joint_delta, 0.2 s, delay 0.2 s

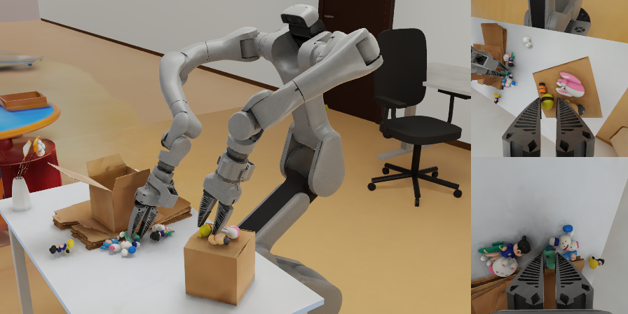R joints 12 -22 -117 -97 37 -66 10, 429 -100 30, 43 -11 -89, 89 17 41, 30. L joints -59 64 153 -100 17 -35 -29, 358 261 190, 20 -30 -93, -32 88 -35, 40. Base. Camera 1038 1452 897, -51 -79 -34, -84 54 0

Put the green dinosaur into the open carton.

R500500500500499500500488 L500500500500500500500501
